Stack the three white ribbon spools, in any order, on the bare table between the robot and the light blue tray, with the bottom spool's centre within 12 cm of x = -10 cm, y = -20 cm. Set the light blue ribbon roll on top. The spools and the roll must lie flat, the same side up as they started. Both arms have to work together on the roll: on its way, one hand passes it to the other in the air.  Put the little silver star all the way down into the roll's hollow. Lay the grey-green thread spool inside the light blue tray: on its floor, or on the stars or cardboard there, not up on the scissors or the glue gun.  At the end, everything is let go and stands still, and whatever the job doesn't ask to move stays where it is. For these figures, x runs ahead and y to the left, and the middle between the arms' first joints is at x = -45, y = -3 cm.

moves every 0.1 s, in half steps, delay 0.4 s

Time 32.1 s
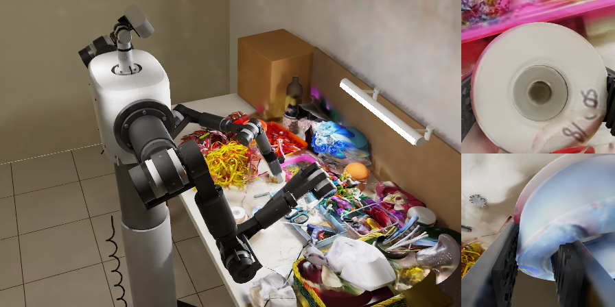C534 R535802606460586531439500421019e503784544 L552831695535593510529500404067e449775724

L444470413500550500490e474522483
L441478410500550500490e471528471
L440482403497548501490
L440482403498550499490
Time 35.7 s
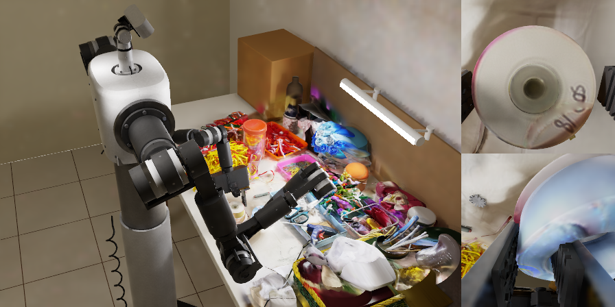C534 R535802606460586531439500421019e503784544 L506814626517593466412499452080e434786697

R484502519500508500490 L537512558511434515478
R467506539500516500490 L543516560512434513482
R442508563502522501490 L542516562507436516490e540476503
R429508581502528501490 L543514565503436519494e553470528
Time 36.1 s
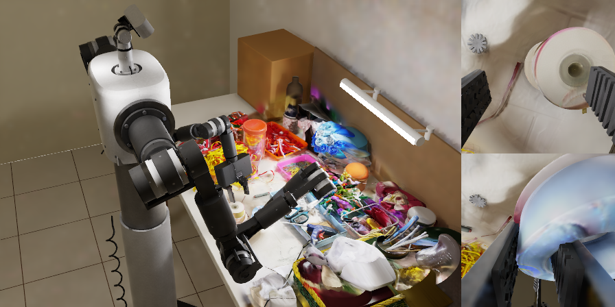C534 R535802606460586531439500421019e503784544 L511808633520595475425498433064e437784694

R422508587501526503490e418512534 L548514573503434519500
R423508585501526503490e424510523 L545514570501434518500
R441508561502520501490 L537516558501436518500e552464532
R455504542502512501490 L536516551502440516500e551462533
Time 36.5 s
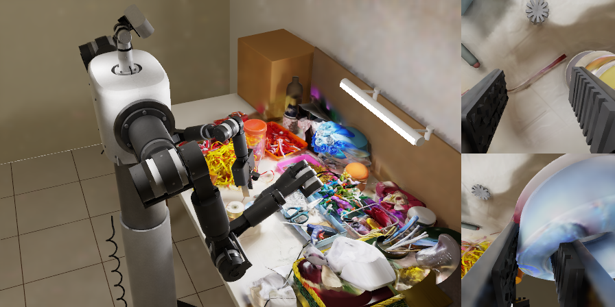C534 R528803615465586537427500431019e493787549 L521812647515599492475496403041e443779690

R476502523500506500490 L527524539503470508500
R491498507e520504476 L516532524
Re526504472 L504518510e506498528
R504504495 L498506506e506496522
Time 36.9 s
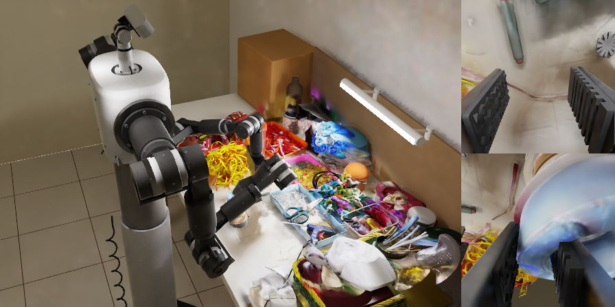C534 R515805630472586543416500446019e479789554 L529816660502600498527497404040e453773695

L503500508
hold
hold
hold
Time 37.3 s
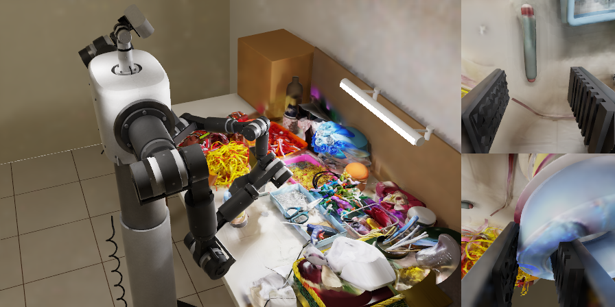C534 R512805632473586544415500447019e479789552 L531821664500600499535499406040e457770699

hold
R503512497 L499518502500498500500
R509522495 L500536504
R506524496 L499540504e503498529
R501522496e514506471 L499538504e507496535
R499512497500500500519e518504471 L500536511
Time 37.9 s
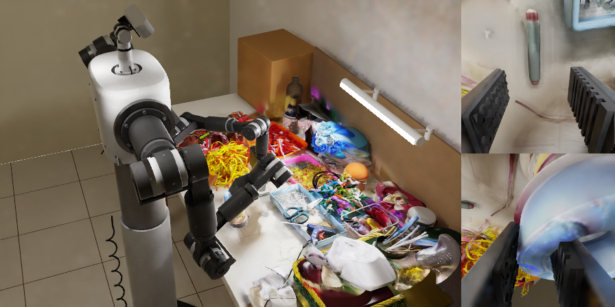C534 R513805632473586544415500447019e479789552 L532821664501600499534499406040e457770701

R500508494498500499519 L499534504
R501502498500500500507 L497520501499500502461
L499506502499500502461e507494516
Re513500490 L502500501500500500479e507494516
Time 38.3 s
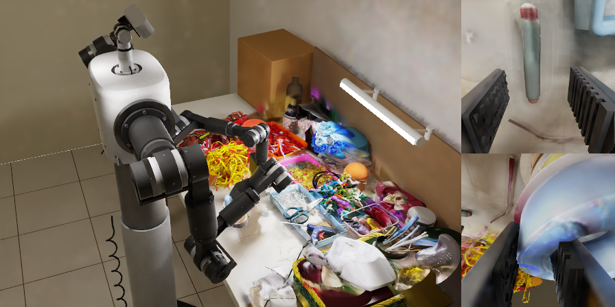C534 R513810632473586544415500447024e479790548 L532829664501600499535498406040e457770705

Re513500490 L502500505503500499493
L500500500500498500493
L498500499500500500493
hold
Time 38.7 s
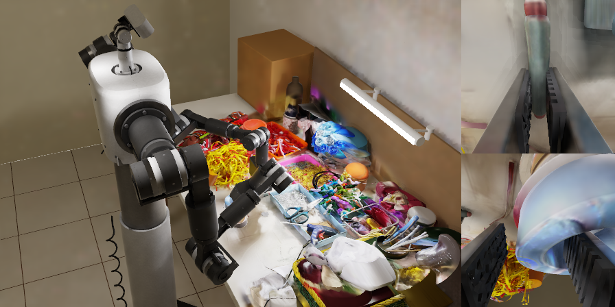C534 R513810632473586544415500447037e480790547 L532832664500600498535498406009e457770706

hold
R507476488 L500478500
R515454478 L500456500
R528450479497490497500 L517444494494500498493
R535452482496480494500 L530438490493500497493
R537480500491458484500 L562452480483500493493
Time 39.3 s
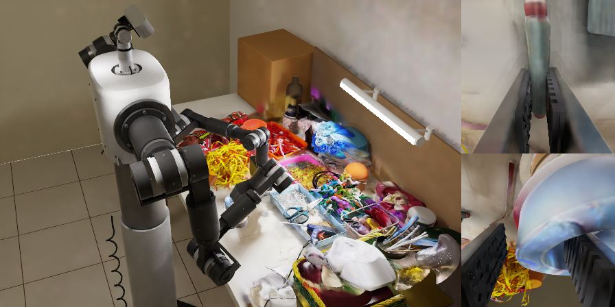C534 R513809631472586544415500447037e483790546 L532832665500600499535499406009e458770706

R533508515486436477500 L591470467472500489493e543452517
R530522523483430478507 L592480470472498489493e545448522
R532528528483430478507 L589482482477498488493
R534530529488430476500 L564498485481498493493
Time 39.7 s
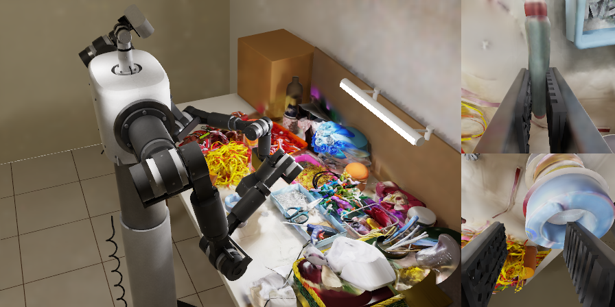C534 R518801627470588538423501436037e493786548 L536822664501600494535494406009e461766707

R533530530493430474500 L543514489489500496493
R529530529498432473500 L523526492494500498493e518476514
R529530529500430472500 L507536499e513482520
R527530524502430473500 L503536503
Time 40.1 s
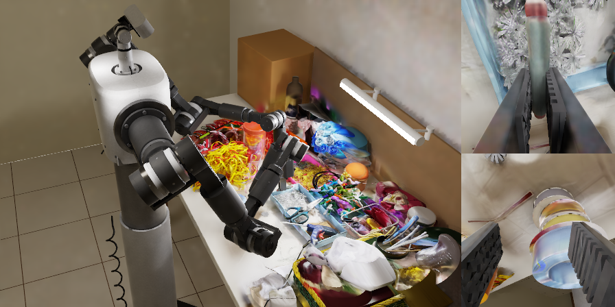C534 R524807631473595511468502405043e512776553 L555818658509596474534473410009e469757709

R522528522502432473500 L500536504
R516536513500462483500 L498520499500500500519
R512544509500492496500 L498504499500500500519
R505528504e485510505 L500500500500500500508e504492510
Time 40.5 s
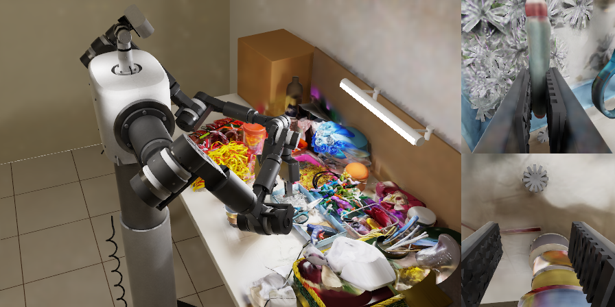C534 R530814638490600501523503403043e521767557 L560824655511595469534467412009e472753709

R498508499e490508504 Le504492510
R496502500 L500500504
hold
hold
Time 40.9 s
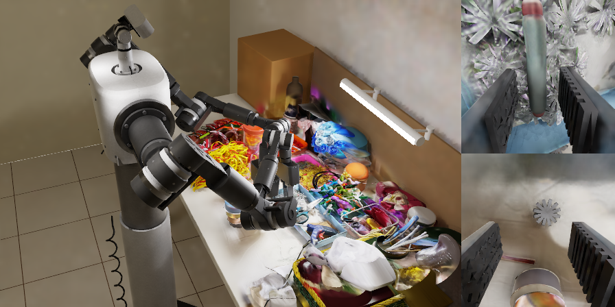C534 R534821641501600501545501411043e523765557 L560827657511595470535468412027e472753710

hold
hold
hold
hold
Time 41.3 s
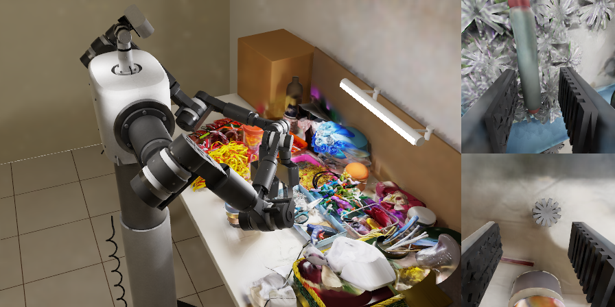C534 R534822641500600500545500411043e521766557 L559827655511595470534468412027e473752710

R507514492 L500474500
R516528487 L500450500
R512534487 L494436515504502500500
R503536493 L486428529508502501500
R499536497 L471446562517500505500
R498536499 L454466589527500509500
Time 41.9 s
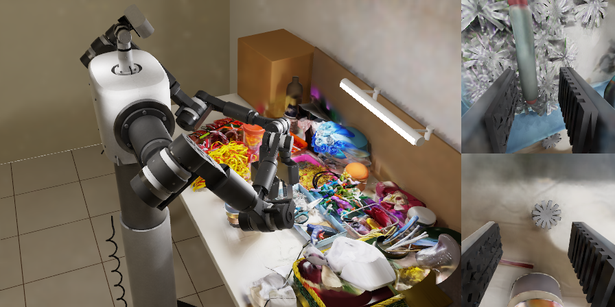C534 R535824641501600501546501411043e521767557 L559824655510595470534468412027e473752711

R498526499499500502495 L451478595529500509500
R499516497499500502495 L452480593527500509500
R500506500500500500477 L463484571519500506500e487514523
R500502500498500499478 L475490551514500503500e487516506
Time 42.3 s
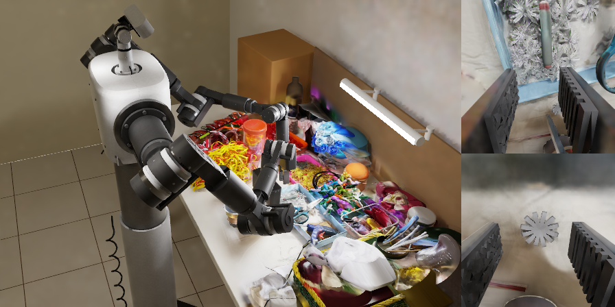C534 R536831640500600501545501411043e520768555 L553811664507598479535478409027e473751718

R500502500498500499491 L486498518505500504500
R500500500500500500492
R500500500500500500492
hold
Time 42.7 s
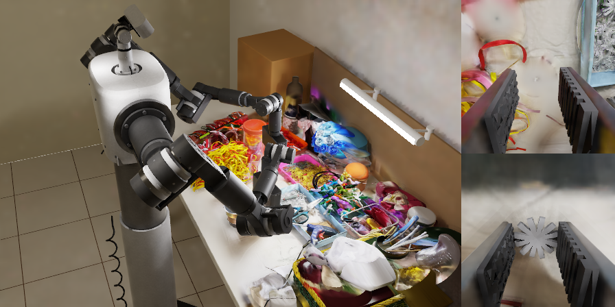C534 R536834639500600501545501411027e520769555 L545807683501600498536498407027e471751726

hold
R500476500
R500450500
R496430499
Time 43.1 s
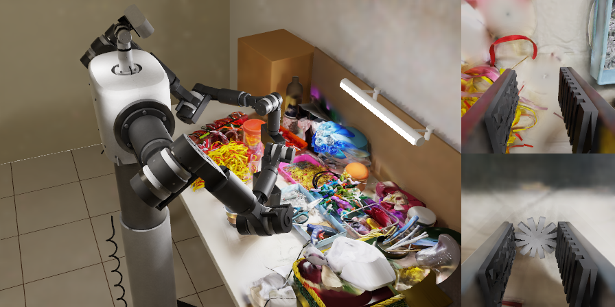C534 R536834639500600500545500411026e520769555 L543807684500600499536499407027e471752726

R491420496
R475410492
R462404487
R442416479e488508504
R425428472e477518504
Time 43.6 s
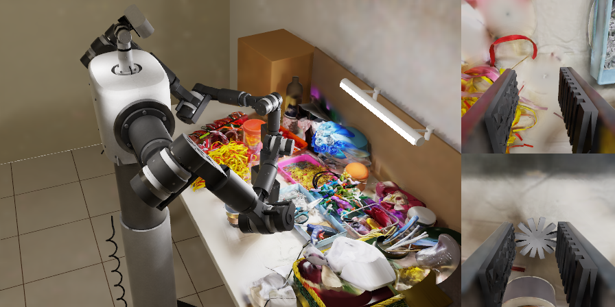C534 R534823638499600499546499411026e521767556 L543807684500600499536499407027e471752726

R413450470
R413466470
R432478477
R452486485
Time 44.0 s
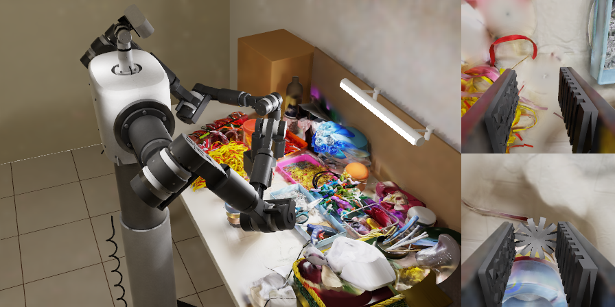C534 R524804634500600499545499411026e522767556 L543807684500600499536499407027e471752726

R475492492
R494498500
hold
hold
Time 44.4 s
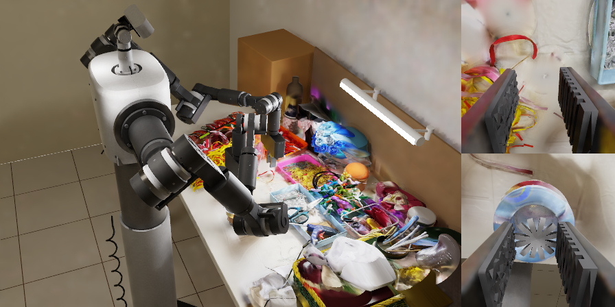C534 R509797628500600500545500411026e517770556 L543807684500600499536499407027e471752726

R499516497
R498532495
R496534494
R498530495
R499528497
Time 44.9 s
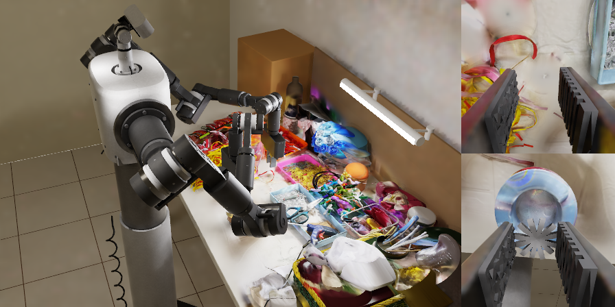C534 R507797627500600500545500411026e516771556 L543807684500600499536499407027e471752726

R499528497
R498516499500500500514e509498488
R500504500500500500510e513492494
R504500500
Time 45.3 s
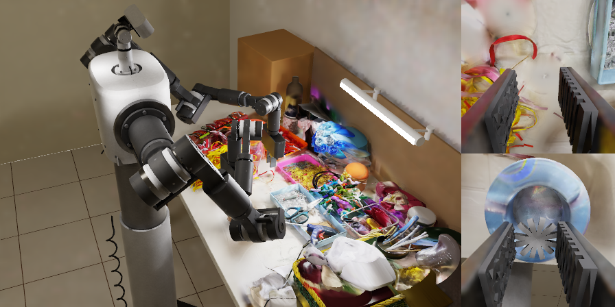C534 R506803627500600501545501411026e514773553 L543807684500600499536499407027e471752726

hold
hold
hold
R500476500
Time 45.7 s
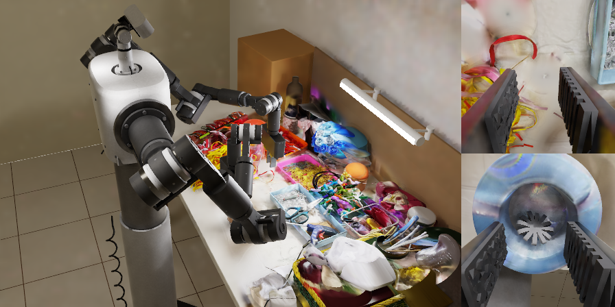C534 R506806627500600500546500411037e515774551 L543807684500600499536499407027e471752726

R501450498
R519444475502500501516
R535448451502500501516
R551466432501502498512
R557480422501502498508
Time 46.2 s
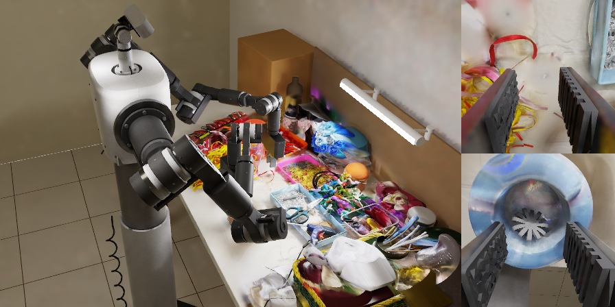C534 R506804625500600499546499411037e516773551 L543807684500600499536499407027e471752726

R546490432
R535492451e534484447
R519496475e525484471
R512500492
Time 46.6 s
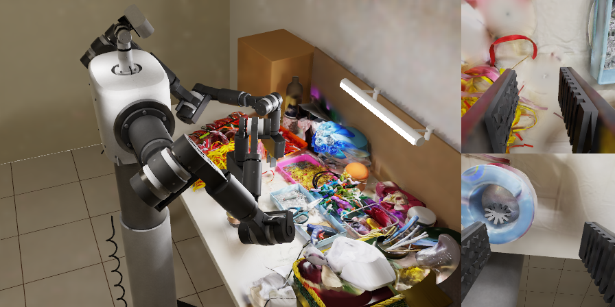C534 R513794615499600500546501411059e522770546 L543807684500600499536499407027e471752726

hold
hold
R488506519500510500471
R475512540500520500471
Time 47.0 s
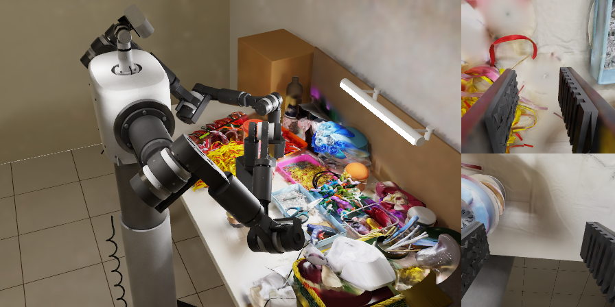C534 R519793606500600500545500411060e527768537 L543807684500600499536499407027e471752726

R459520565500530500460
R448526582500540500466
R449528574501534503484
R457528560501528503500e460510546
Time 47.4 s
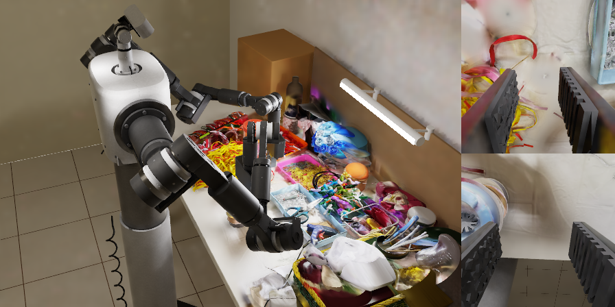C534 R518793609501600500539500408040e525769540 L543807684500600499536499407027e471752726

R473534535499516502500e478508517
R488538513
R495524502
R496506499
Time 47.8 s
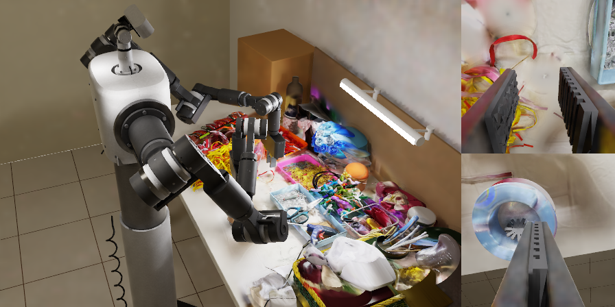C534 R509799624501600500513500401000e516773552 L543807684500600499536499407027e471752726

hold
hold
R502510501
R503520499
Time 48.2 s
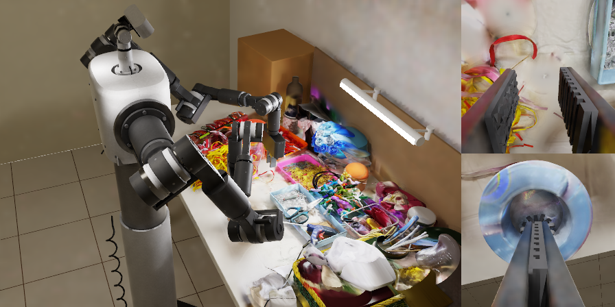C534 R507804627500600500508500400000e513774553 L543807684500600499536499407027e471752726

R501518496
R501512498
R500510500
R498510499
R498506499e509496493
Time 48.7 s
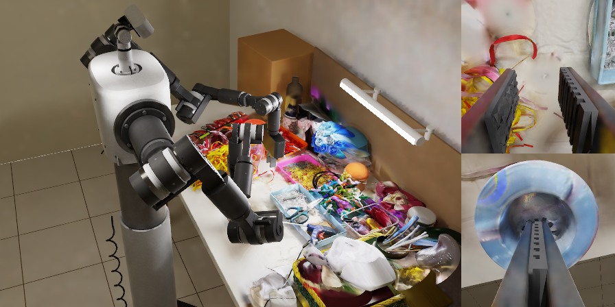C534 R507806627500600500508500400000e513775552 L543807684500600499536499407027e471752726

R500502500e511496494
R503502497
hold
hold
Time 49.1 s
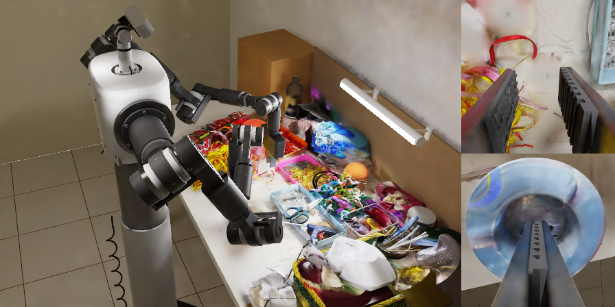C534 R507808627500600500508500400000e512775551 L543807684500600499536499407027e471752726

hold
R500504500
R500504500
R500504500
R501504498
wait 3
R498504499
R498506499
R501506498
R501506498
R499506497
R499506497
R501506498
R501506498
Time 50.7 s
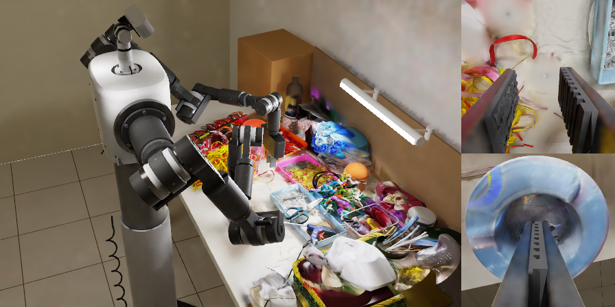C534 R507809628500600501509501400000e513775551 L543807684500600499536499407027e471752726

R500506500
R500506500
R501506498
R501506498
R501504498
R499504497
R499504497
R501506498
R501504498
R499500497
R499494497
R501484498
R500476500
R499460502502500501514
R501446503502500501508
R503442482501500498522
R502438462501500498522
R504458441503500499535e529494466
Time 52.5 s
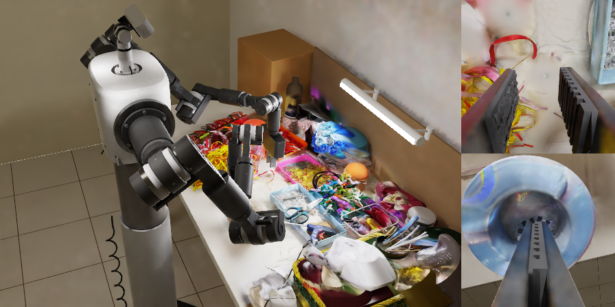C534 R506806626500600499509499400005e514774552 L543807684500600499536499407027e471752726

R506480425503500499527e529500443
R509492435498500499523
R505496455498500499513
R503498477
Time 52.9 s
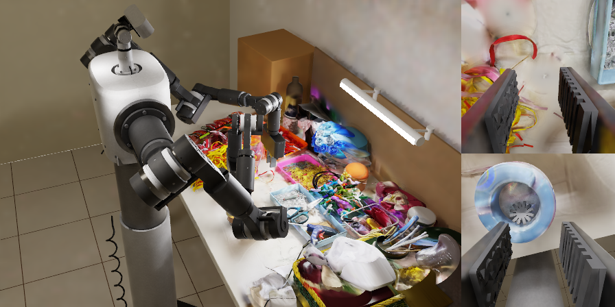C534 R506794621500600500509500400039e517772552 L543807684500600499536499407027e471752726

R507500492e518488488
Re510494496
hold
hold
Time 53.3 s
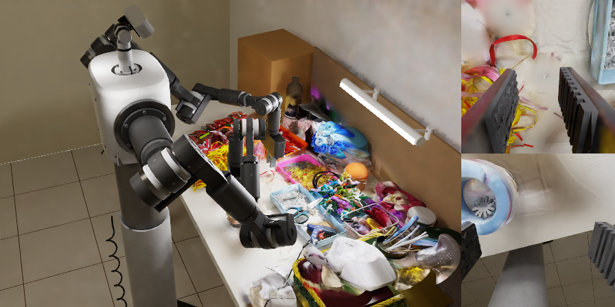C534 R507792609499600500509500400070e522771543 L543807684500600499536499407027e471752726

hold
hold
hold
hold
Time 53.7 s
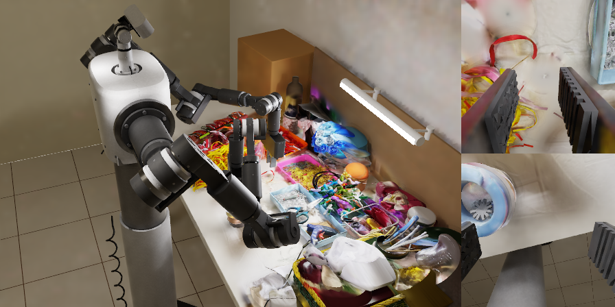C534 R507791609500600500509500400070e524770542 L543807684500600499536499407027e471752726

hold
hold
hold
hold
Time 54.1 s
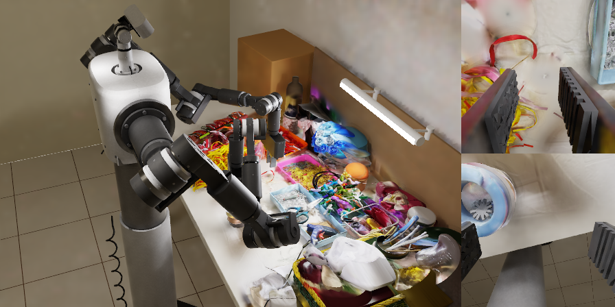C534 R507791609500600500509500400070e524770542 L543807684500600499536499407027e471752726

hold
hold
hold
hold
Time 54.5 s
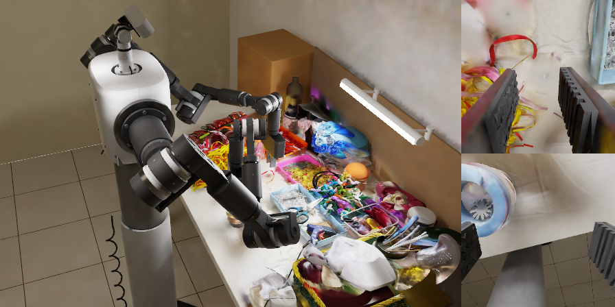C534 R507791609500600500509500400070e524770542 L543807684500600499536499407027e471752726

done
